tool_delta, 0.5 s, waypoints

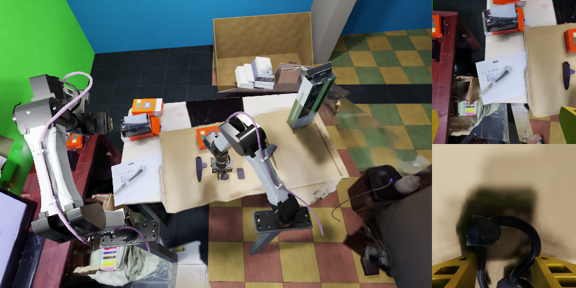R 6 1108 491, 1 100 -2, 100 -1 5, 38. L -405 624 431, -7 88 48, 99 2 11, 93. Camera 1136, -2 86 50, 100 2 0

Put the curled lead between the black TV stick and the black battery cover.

R503499500500500501499 L500500500
